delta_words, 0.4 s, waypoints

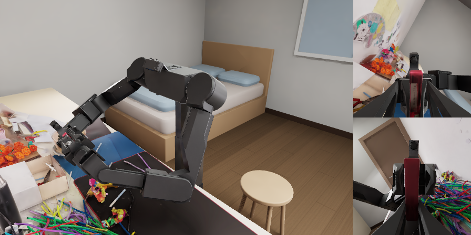R -400 495 844, 54 -22 -81, -65 50 -57, 16. L -412 462 820, -74 -21 64, 65 -50 58, 41. Camera 730, 0 41 91, 100 0 0

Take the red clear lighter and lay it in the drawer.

R left 28 up 1 away 31 tipaway 5 ccw 1 tipleft 5 close 16 L right 41 down 7 near 41 tipaway 0 open 14
